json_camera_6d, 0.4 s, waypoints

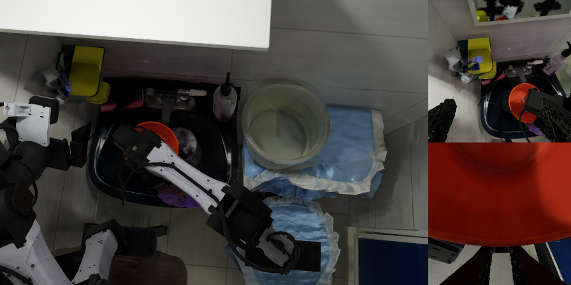R -130 102 951, 4 39 92, 89 -44 15, 22. L -289 -36 670, 17 -59 79, 98 22 -5, 94. Camera 1139, 0 -21 -98
{"right": {"position": [-0.130, 0.102, 0.951], "rotation": [-0.458, -0.813, 0.360, 0.888, -0.435, 0.147], "gripper": 0.022}, "left": {"position": [-0.289, -0.036, 0.670], "rotation": [0.142, -0.781, -0.608, 0.975, 0.216, -0.051], "gripper": 0.094}}

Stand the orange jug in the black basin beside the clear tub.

{"right": {"position": [-0.208, 0.097, 0.992], "rotation": [-0.303, -0.870, 0.389, 0.950, -0.246, 0.191], "gripper": 0.000}, "left": {"position": [-0.289, -0.036, 0.670], "rotation": [0.142, -0.781, -0.608, 0.975, 0.217, -0.051], "gripper": 0.094}}
